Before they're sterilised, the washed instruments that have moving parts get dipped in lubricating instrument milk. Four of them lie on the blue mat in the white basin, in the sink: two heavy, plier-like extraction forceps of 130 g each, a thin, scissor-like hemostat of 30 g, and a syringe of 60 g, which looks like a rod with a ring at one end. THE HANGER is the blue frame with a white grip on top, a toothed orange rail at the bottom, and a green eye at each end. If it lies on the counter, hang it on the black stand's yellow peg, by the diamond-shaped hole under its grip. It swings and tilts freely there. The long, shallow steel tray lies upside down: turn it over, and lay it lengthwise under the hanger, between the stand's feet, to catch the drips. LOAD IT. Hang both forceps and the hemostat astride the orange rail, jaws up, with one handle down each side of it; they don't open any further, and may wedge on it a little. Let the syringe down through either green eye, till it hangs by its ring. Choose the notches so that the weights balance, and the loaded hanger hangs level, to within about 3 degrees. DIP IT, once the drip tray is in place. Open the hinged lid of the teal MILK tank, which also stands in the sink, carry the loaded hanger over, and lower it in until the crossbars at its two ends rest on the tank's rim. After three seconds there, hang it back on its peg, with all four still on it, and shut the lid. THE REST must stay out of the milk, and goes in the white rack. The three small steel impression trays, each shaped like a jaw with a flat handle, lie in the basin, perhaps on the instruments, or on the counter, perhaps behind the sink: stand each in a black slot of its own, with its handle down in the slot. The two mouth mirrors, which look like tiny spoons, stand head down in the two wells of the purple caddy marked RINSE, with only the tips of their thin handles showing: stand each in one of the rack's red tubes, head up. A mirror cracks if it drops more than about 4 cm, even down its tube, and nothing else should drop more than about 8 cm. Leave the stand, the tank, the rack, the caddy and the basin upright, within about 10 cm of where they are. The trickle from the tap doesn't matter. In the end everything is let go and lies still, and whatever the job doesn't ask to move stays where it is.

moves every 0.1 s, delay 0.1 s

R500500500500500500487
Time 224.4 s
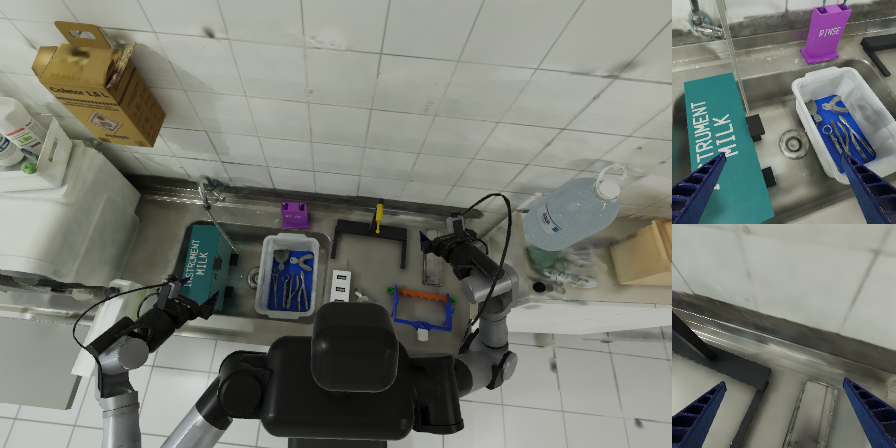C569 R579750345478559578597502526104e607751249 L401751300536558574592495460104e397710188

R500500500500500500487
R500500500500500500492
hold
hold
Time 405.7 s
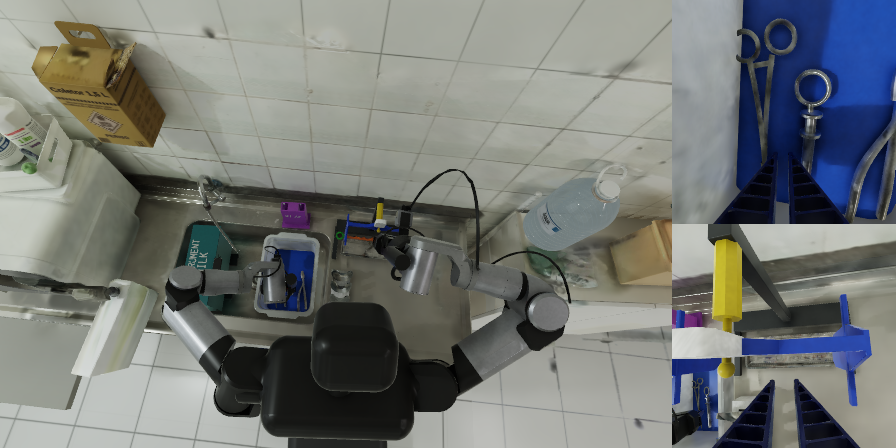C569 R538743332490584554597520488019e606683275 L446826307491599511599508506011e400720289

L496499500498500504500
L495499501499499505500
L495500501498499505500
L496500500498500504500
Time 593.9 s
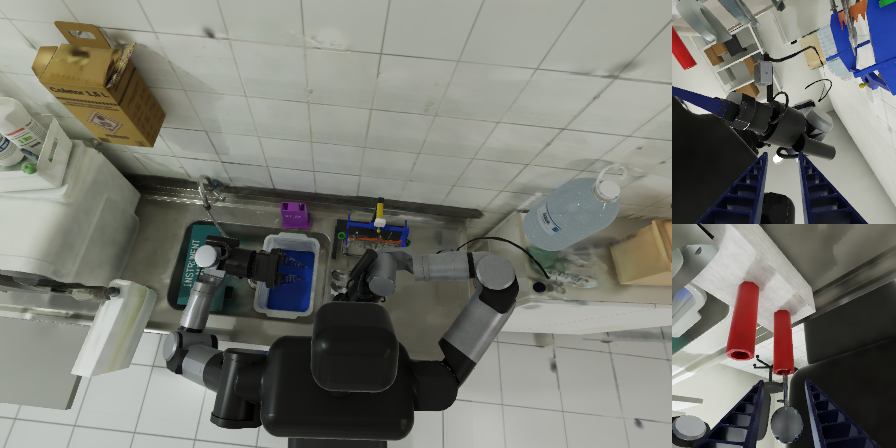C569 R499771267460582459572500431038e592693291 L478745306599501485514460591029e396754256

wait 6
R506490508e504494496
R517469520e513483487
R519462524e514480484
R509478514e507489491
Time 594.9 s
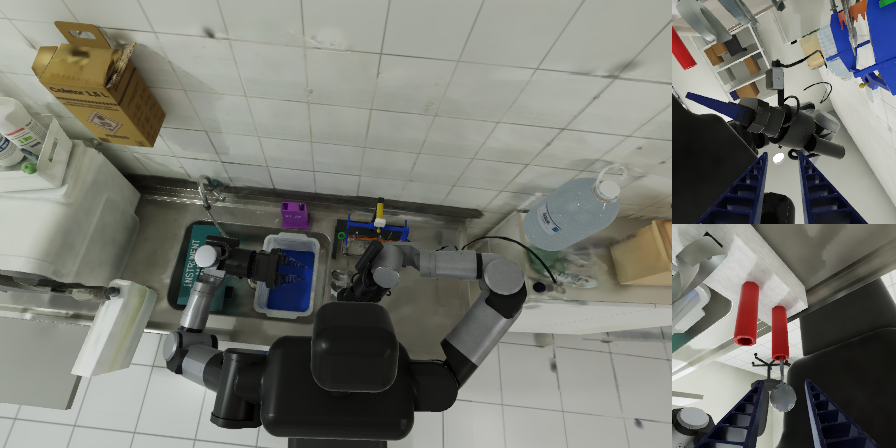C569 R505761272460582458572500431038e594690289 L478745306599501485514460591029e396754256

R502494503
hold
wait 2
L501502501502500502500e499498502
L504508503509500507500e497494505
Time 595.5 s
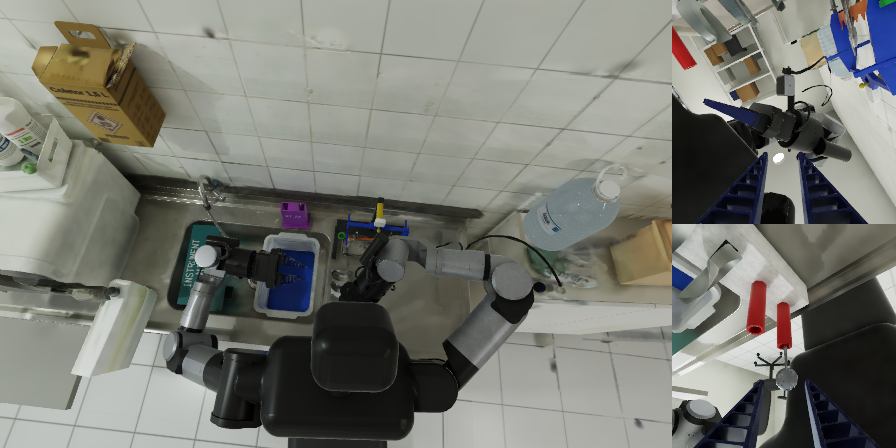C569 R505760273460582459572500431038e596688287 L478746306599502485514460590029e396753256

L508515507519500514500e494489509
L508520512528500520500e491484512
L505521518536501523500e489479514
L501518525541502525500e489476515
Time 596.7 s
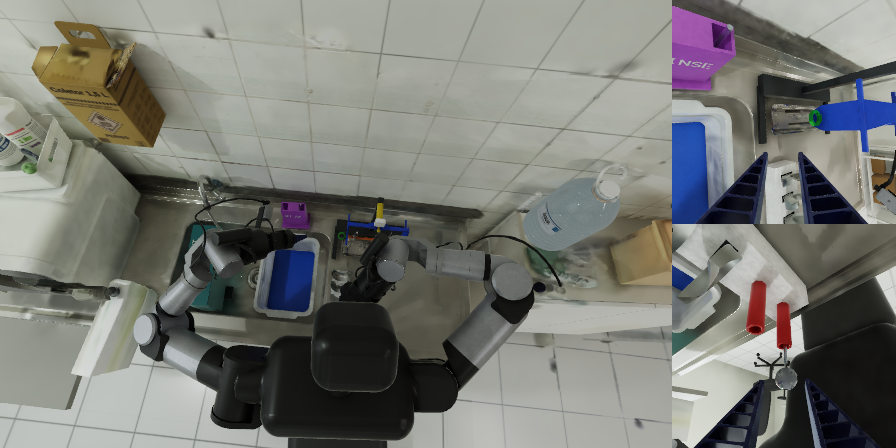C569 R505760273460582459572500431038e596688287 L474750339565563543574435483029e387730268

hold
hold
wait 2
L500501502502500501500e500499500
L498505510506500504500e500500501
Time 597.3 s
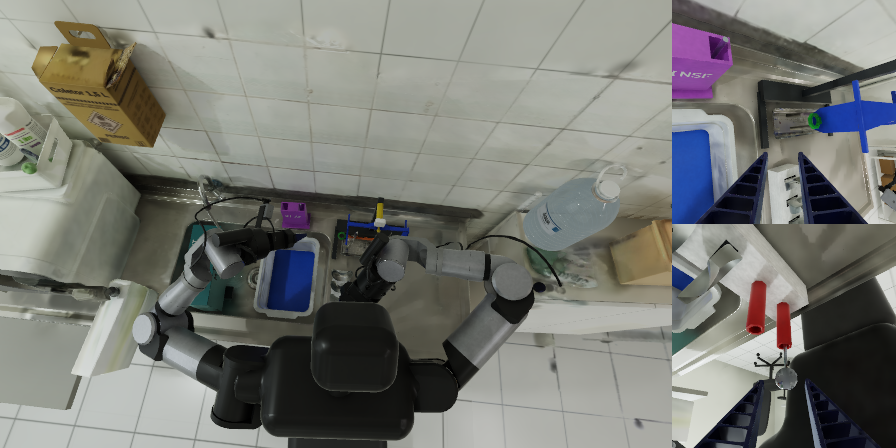C569 R505760273460582459572500431038e596688287 L474749340564562545575436481029e387729268

L495509519510500507500e501500502
L493511527515501509500e501500502
L491512531518502512500e501500502
L490513531519502514500e501499503
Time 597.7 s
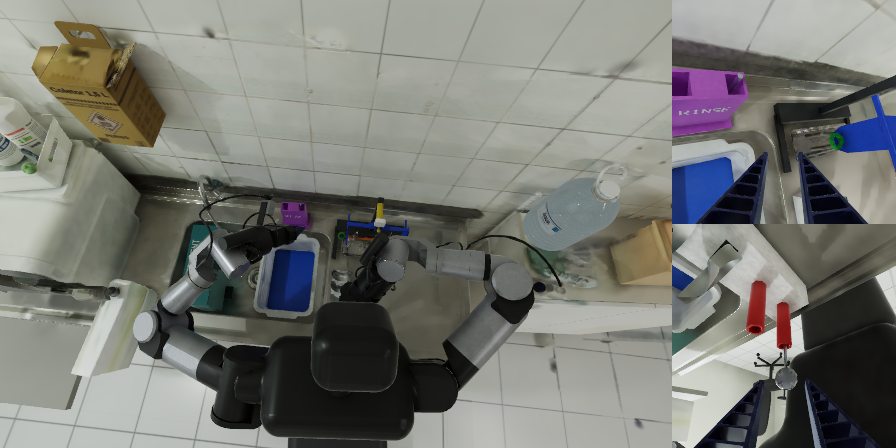C569 R505760273460582459572500431038e596688287 L471753350556560557582453468029e387729269

L491511531521504516500e501499503
L493510527520505516500e501500503
L496507522519506515500e501500502
L498505516516506513500e501500502
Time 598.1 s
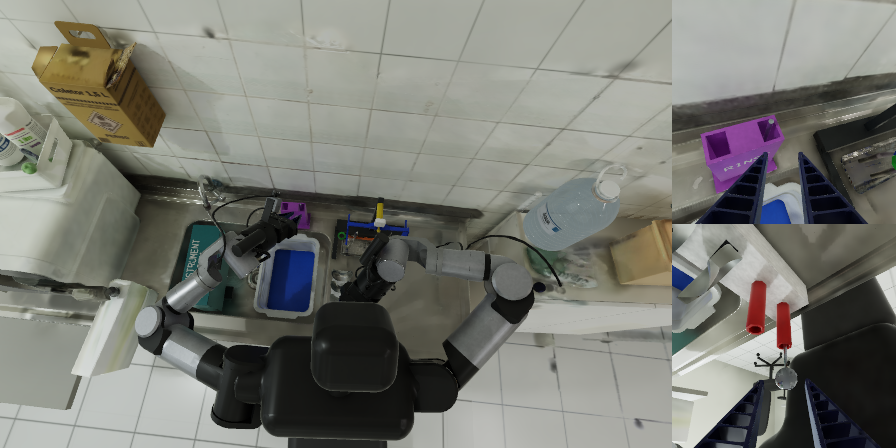C569 R505760273460582459572500431038e596688287 L468756362548552571587485452029e387729270

L499504511512505510500e501500501
L499502507507503506500e501500501
L499501503502501503500e500500501
hold
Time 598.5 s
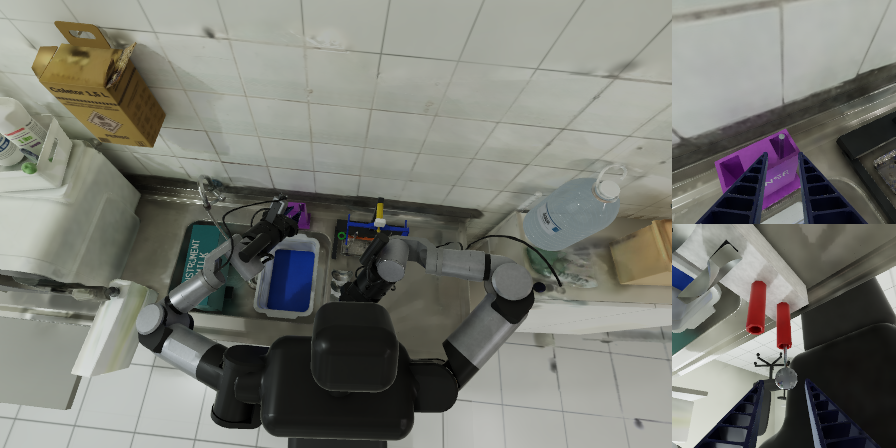C569 R505760273460582459572500431038e596688287 L467757365546548574585500447029e388729270

hold
hold
hold
L502503502500500500495
L503504504500500500495
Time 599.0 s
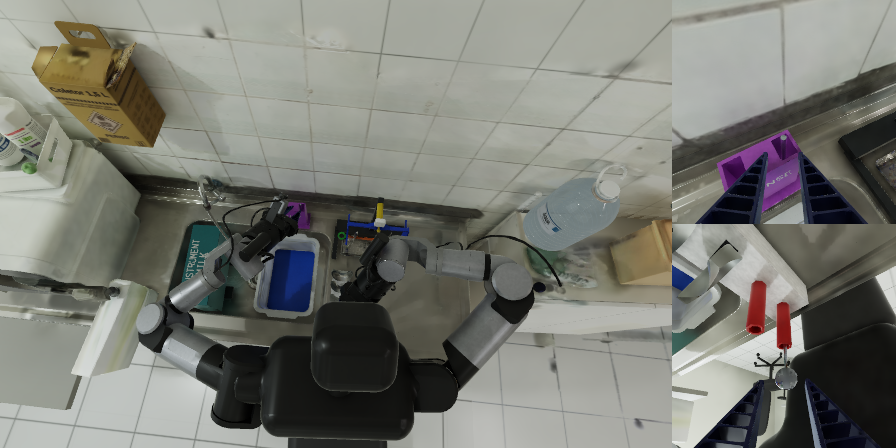C569 R505760273460582459572500431038e596688287 L468758366546548574585500447028e388729270

L503504505
L502503506
L502503505
L502502504
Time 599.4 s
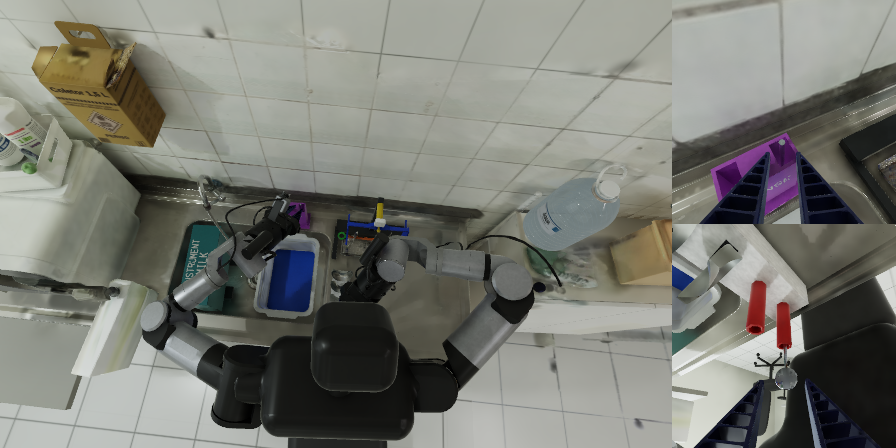C569 R505760273460582459572500431038e596688287 L469759368546549574585500447025e390731272

L502502504
L502502504
L501502504
L501501503
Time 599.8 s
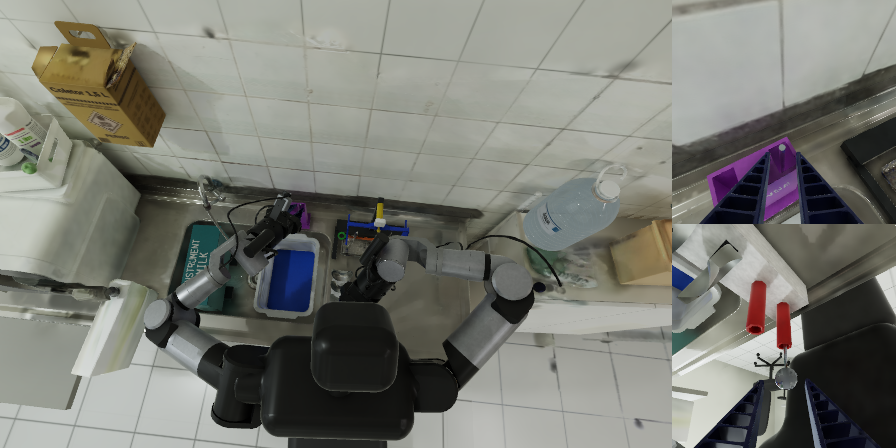C569 R505760273460582459572500431038e596688287 L470760369546549574585500447025e391732273

L501501503
L502501503
L501501503
L501501503
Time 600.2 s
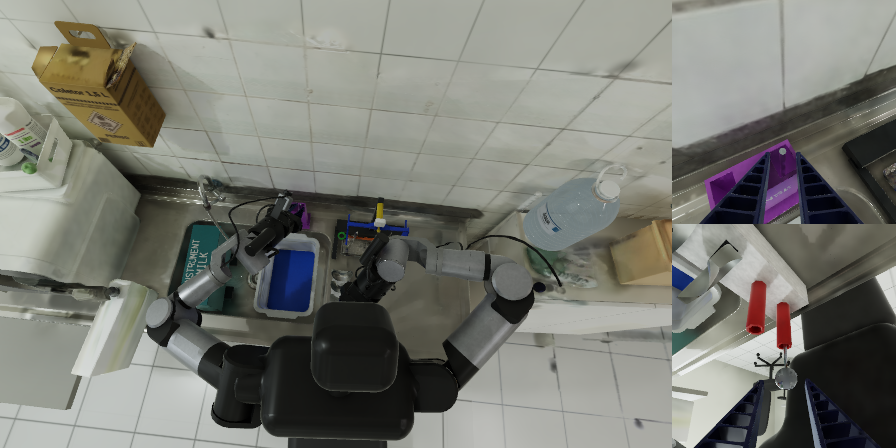C569 R505760273460582459572500431038e596688287 L470761370546549574585500447025e391733274

L501501503
L502501502
L502501502
L502501503
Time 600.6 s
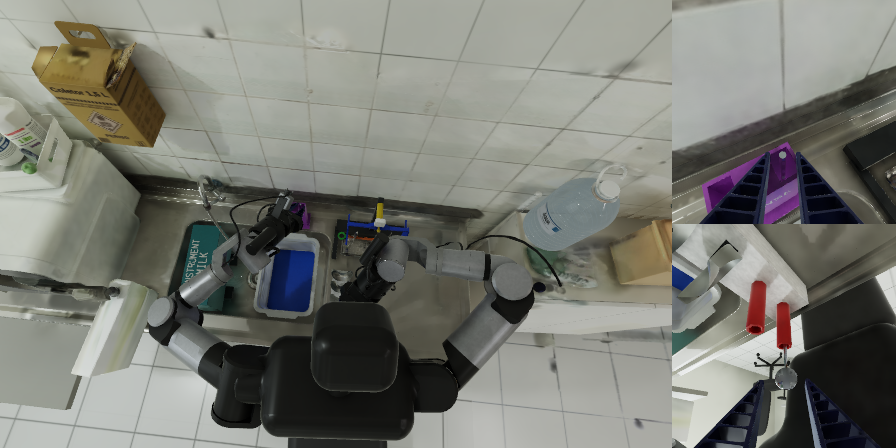C569 R505760273460582459572500431038e596688287 L471761371546549574585500447025e392733274

L501501503
L500501502
L500500501500500500475
L500500501500500500475
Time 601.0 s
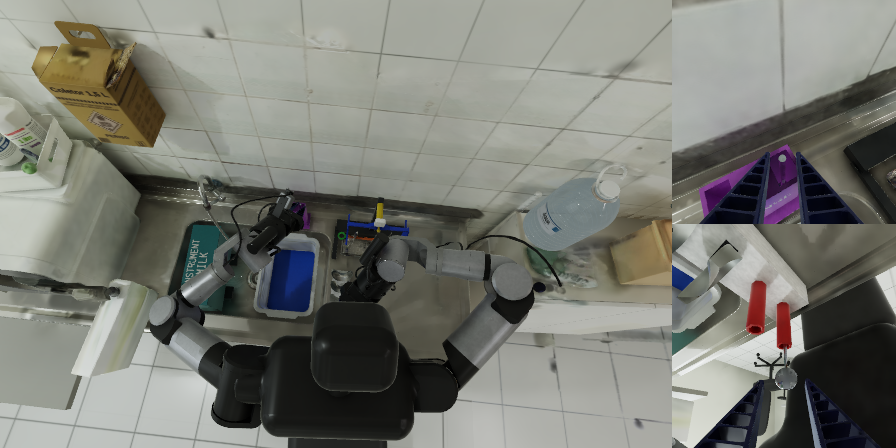C569 R505760273460582459572500431038e596688287 L471762371546549574585500447012e393734275

L500500501500500500488
L500500500500500500494
L500500500500500500494
L501500500500500500494
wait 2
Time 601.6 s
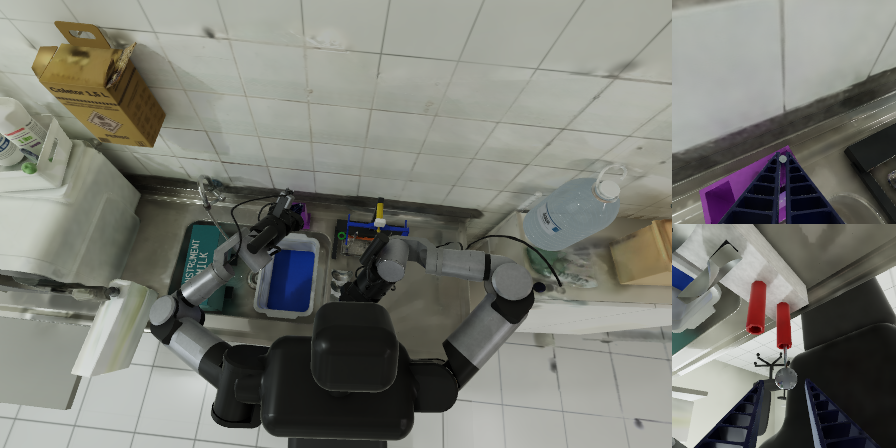C569 R505760273460582459572500431038e596688287 L471762372546549574585500447007e393733275

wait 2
L500482500
L500464500
L501451501
L501452501
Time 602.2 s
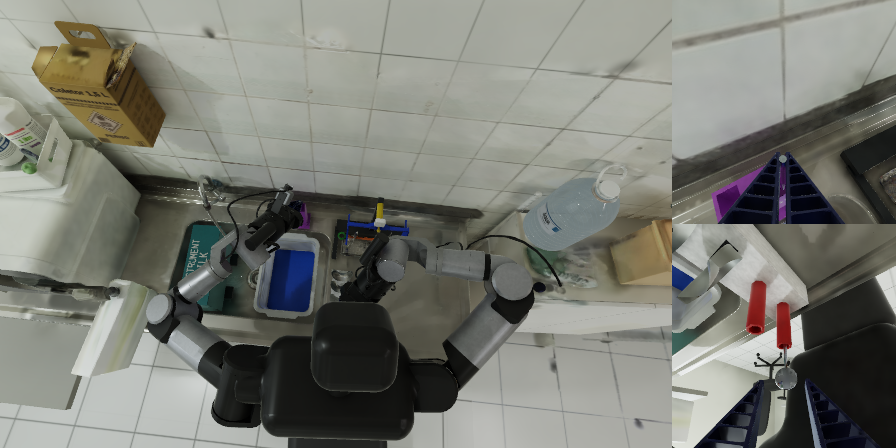C569 R505760273460582459572500431038e596688287 L471751371546549574585500448007e392728277

L501452501
L500453501
L499453500
L500454499
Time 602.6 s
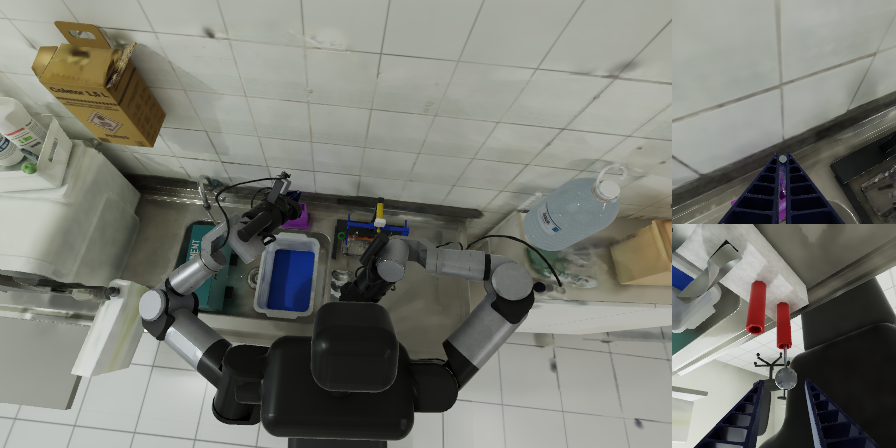C569 R505760273460582459572500431038e596688287 L471733371546549574585500447007e392718281

L502456491
L503458483
L503474488
L502490496
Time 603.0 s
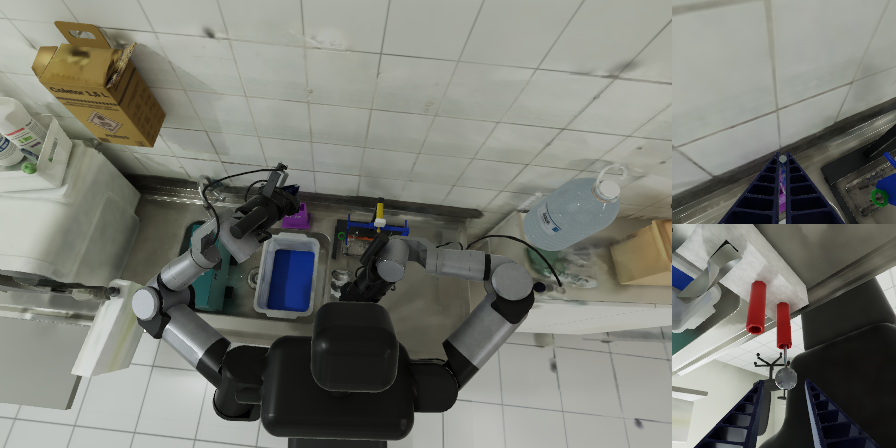C569 R505760273460582459572500431038e596688287 L472718367546548575585500448007e393711283

hold
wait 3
L501503498498500498494e500502500
L503513494492499493494e500508499
L506525487484497487494e500515499
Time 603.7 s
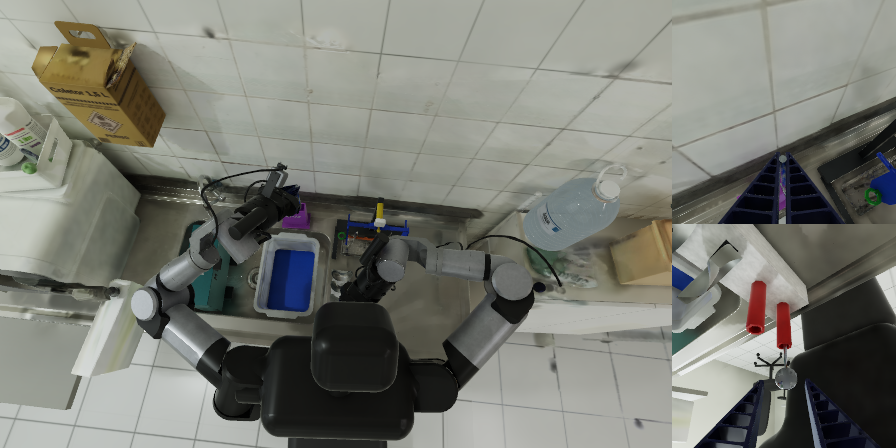C569 R505760273460582459572500431038e596688287 L473720365548550572585494448007e393713282

L508536480476496482494e501522497
L509541473469495478494e501529495
L509542466463493474494e501534491
L510537460459491471494e500538486
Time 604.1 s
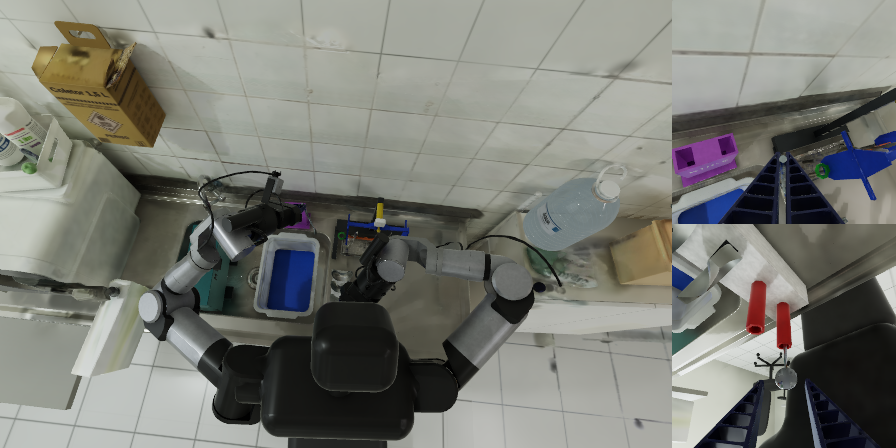C569 R505760273460582459572500431038e596688287 L478737353561560551579447467007e393724279

L508531456456491469494e501540481
L505521455455491469494e501541476
L500510457454490469494e502540471
L494500461455490468494e503537467
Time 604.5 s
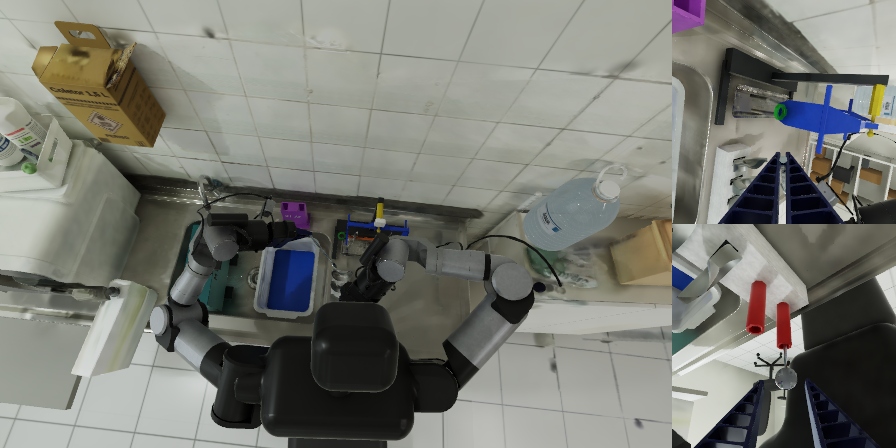C569 R505760273460582459572500431038e596688287 L481745333584551521545414525007e393739270

L487493466457491469494e503534463
L481488473461492471494e504529464
L477485479466493473494e505524465
L475486484471494477494e505519467
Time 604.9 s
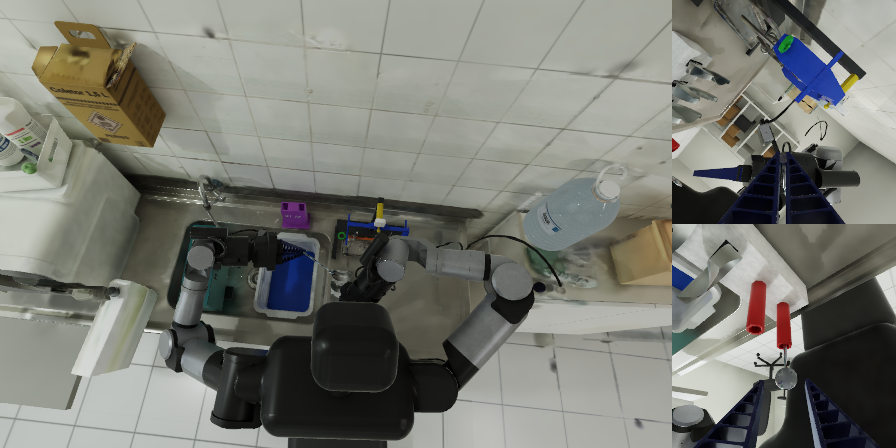C569 R505760273460582459572500431038e596688287 L475740320598518510505434575007e395752257

L476488488477495481494e505514472
L479491492484496486494e504510479
L487495496491498492494e502505488
L494498500496499496494e501502496
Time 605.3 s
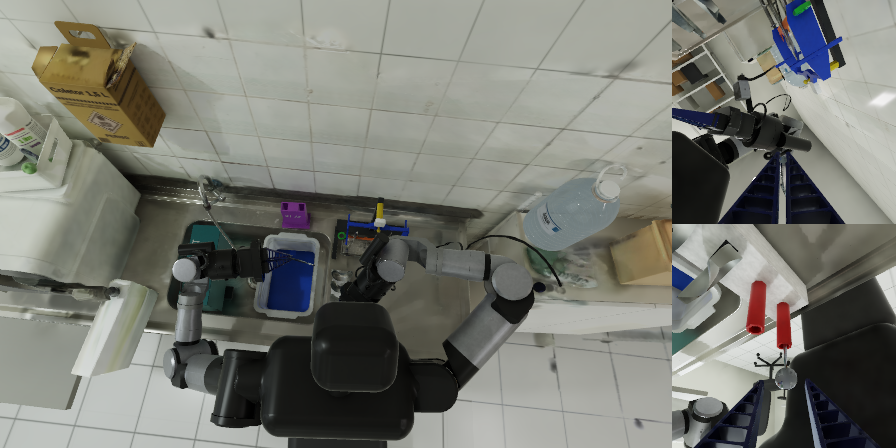C569 R505760273460582459572500431038e596688287 L468736316599501512490454588007e397757248

L498500501
hold
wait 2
R495496505500501503500e501502500
R482482516502504510500e505505498
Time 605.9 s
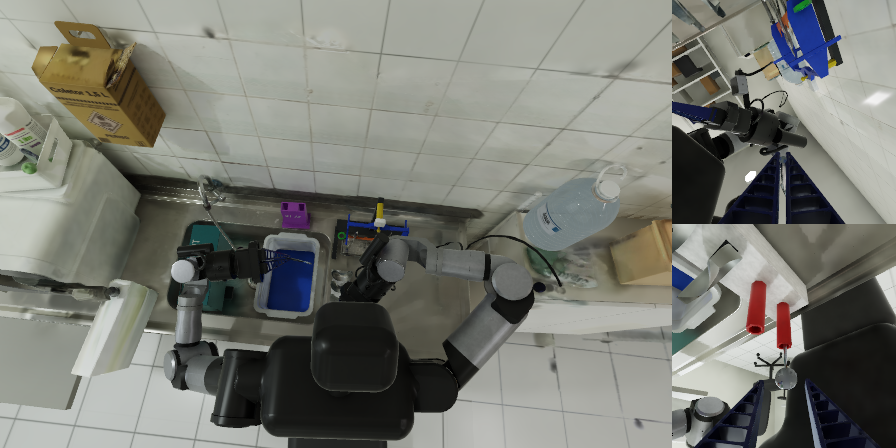C569 R505759273459582459572501431038e597689287 L467736316599499513488456589007e397757247

R467463532505509518500e511509494
R461444546508513525500e516512490
R466431556510516529500e519513487
R477425560511517528500e519512485
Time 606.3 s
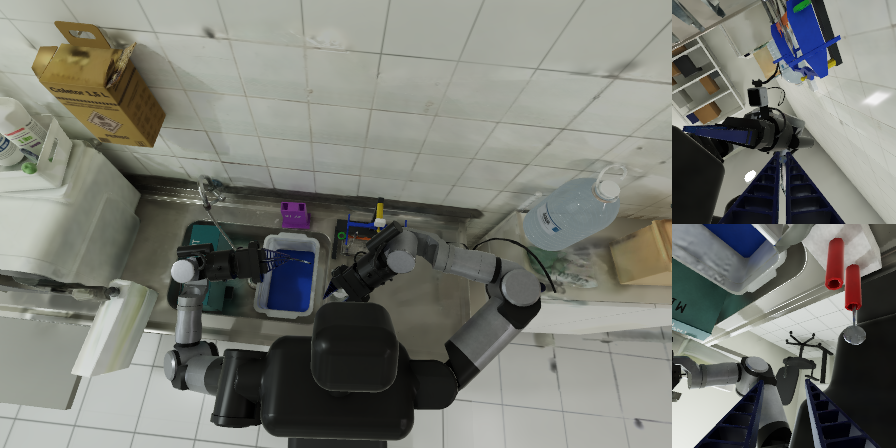C569 R490738290429566476555530422038e602692284 L467736316599499513488456589007e397757247

R490427556511516524500e516509486
R499438545509513519500e513507488
R502461529505508512500e508504492
R502485513502503505500e503502497
